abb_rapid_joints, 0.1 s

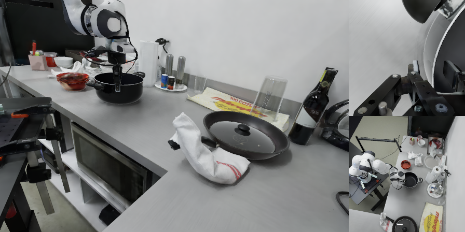R joints 13 28 16 -132 -19 159 59, 448 284 95, 2 4 -100, 23 97 4, 40. Camera 332 -534 360, 42 80 -43, 90 -41 12
MoveAbsJ [13.4,27.6,15.8,-131.6,-19.3,159.5,59.0], vmax, fine, tool0;
g_MoveTo 40.3;

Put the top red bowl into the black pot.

MoveAbsJ [11.5,23.9,18.3,-132.5,-16.6,156.3,57.2], vmax, fine, tool0;
g_MoveTo 39.9;
